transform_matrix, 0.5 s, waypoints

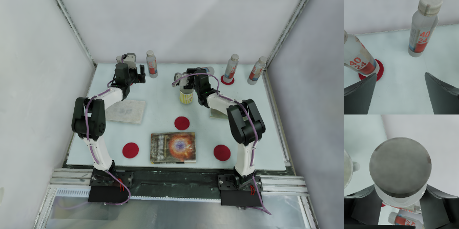R 537 -107 169, 90 28 -33, 38 -17 91, 58. L 553 231 151, 93 -12 -33, -13 -99 1, 87. Camera -175 -24 950, 50 5 -86, 4 -100 -3
right matrix: -0.197 0.382 0.903 0.537 0.947 -0.165 0.277 -0.107 0.255 0.909 -0.329 0.169; gripper: 0.058
left matrix: 0.330 -0.130 0.935 0.553 -0.036 -0.992 -0.125 0.231 0.943 0.007 -0.332 0.151; gripper: 0.087

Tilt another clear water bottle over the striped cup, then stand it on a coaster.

right matrix: -0.064 0.475 0.878 0.470 0.719 -0.588 0.370 -0.123 0.692 0.655 -0.305 0.192; gripper: 0.030
left matrix: 0.328 -0.129 0.936 0.553 -0.036 -0.992 -0.124 0.231 0.944 0.007 -0.330 0.152
